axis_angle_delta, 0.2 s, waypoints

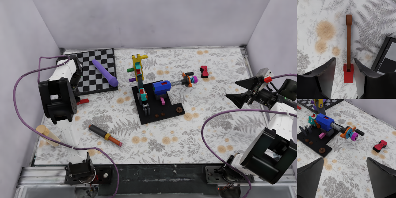R 301 -320 235, 64 77 -8, 77 -64 0, 79. L 346 430 67, -31 51 -80, 87 50 -2, 35. Camera -181 24 963, 51 2 -86, 0 -100 -2

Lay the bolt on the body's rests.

right position: 0.0 0.0 -0.1; rotation: 0.62 -0.39 0.68 0.4; gripper: 8.0
left position: 0.3 1.0 -2.4; rotation: -0.36 -0.81 0.46 1.3; gripper: 3.4
